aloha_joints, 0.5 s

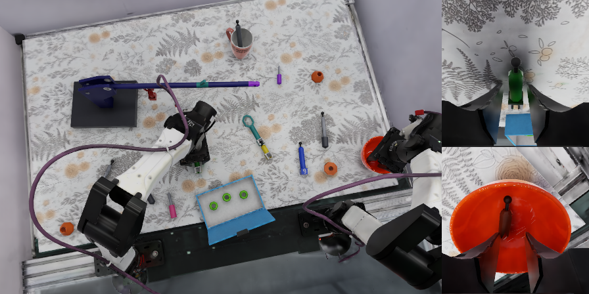R joints -47 77 42 -41 0 0, 151 -464 40, 17 -18 -97, -73 -69 0, 31. L joints -41 116 81 -55 -1 -41, 248 66 13, 1 2 -100, 1 -100 -2, 31. Camera 116 9 883, 18 -3 -98, -18 -98 0
[-0.716, 2.033, 1.409, -0.957, -0.010, -0.721, 0.34, -0.812, 1.340, 0.733, -0.723, -0.002, 0.007, 0.34]

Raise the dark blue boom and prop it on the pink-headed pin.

[-0.720, 1.978, 1.445, -1.060, -0.024, -0.732, 0.47, -0.791, 1.277, 0.870, -0.962, -0.051, 0.070, 0.50]
